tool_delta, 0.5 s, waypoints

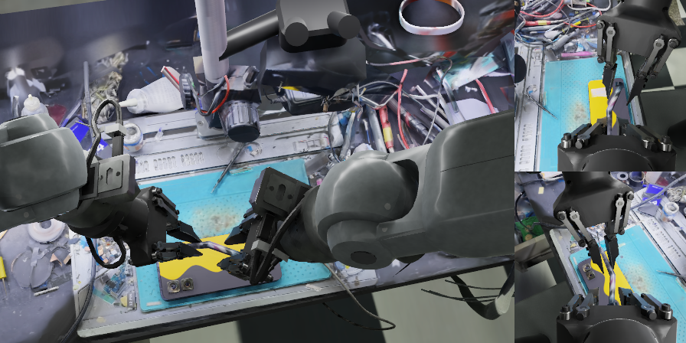R -39 865 266, -46 88 12, 27 1 96, 31. L -77 867 275, 50 87 2, 6 0 -100, 16. Camera 955, 0 92 40, 100 0 0

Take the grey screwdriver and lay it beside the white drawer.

R493507479504499492505 L474507486500500500484
